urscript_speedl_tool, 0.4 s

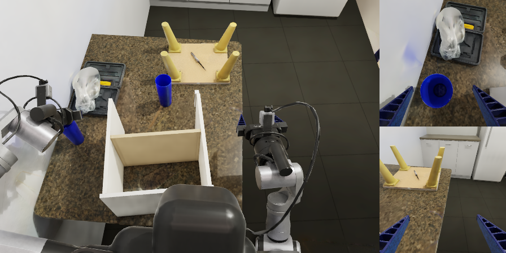R 246 870 543, -7 28 96, 100 -3 8, 103. L -438 853 530, -12 74 66, 98 0 18, 95. Camera 1051, 1 87 49, 100 -1 0

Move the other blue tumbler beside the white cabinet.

speedl(in_tool([0.000, 0.000, 0.000, 0.00, 0.00, 0.00]), a=5) # right
rq_move(0) # right
speedl(in_tool([-0.014, -0.012, 0.000, 0.00, 0.00, 0.00]), a=5) # left
rq_move(18) # left
